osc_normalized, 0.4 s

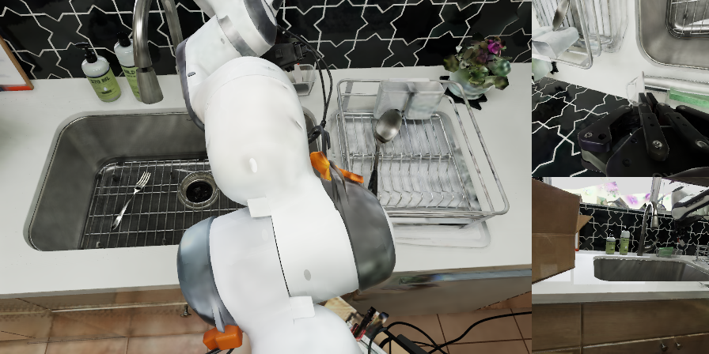R 543 -558 169, -17 -55 -82, 71 52 -49, 7. Camera 154 -13 741, 33 -40 -86, -76 -65 1

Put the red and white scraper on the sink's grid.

[-0.096, 0.158, -0.267, 0.063, 0.275, 0.291, 0.99]
